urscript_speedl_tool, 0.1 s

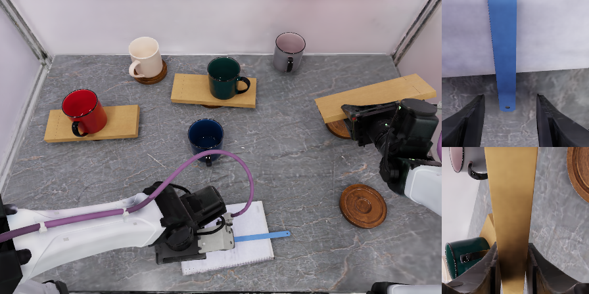R 301 585 425, 3 43 90, 30 86 -42, 16. L -120 701 136, 0 100 1, 10 1 -99, 36. Camera 718, 0 87 49, 100 1 0

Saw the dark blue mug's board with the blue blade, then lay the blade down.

speedl(in_tool([0.101, 0.036, -0.150, -0.24, -0.21, -1.51]), a=5) # right
rq_move(255) # right
speedl(in_tool([0.007, -0.004, -0.004, 0.00, 0.00, 0.00]), a=5) # left
rq_move(147) # left
